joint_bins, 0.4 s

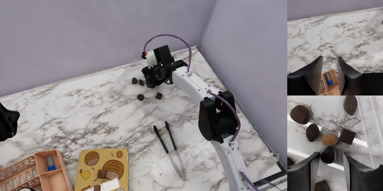R joints 5 150 131 -33 -12 -11, 615 -228 25, 58 25 -77, 35 -94 -5, 43. L joints -6 85 88 -29 5 2, 435 251 336, 89 -17 -42, -19 -98 1, 30. Camera 122 -9 765, 50 -18 -85, -33 -94 0

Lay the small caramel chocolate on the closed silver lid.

128 129 126 137 128 130 130 128 128 128 128 128 128 88
